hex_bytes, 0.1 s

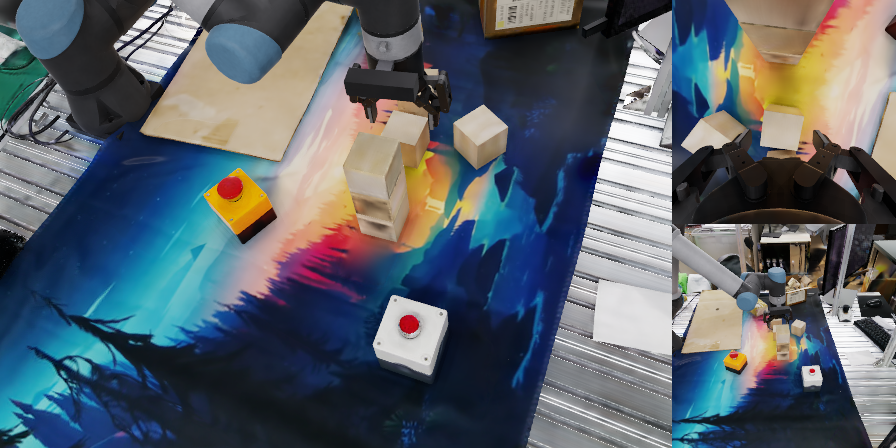R -23 694 602, 0 100 0, -96 0 29, 85. Camera 770, -15 84 52, 98 18 0

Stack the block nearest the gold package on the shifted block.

7FF8047FF800800800000
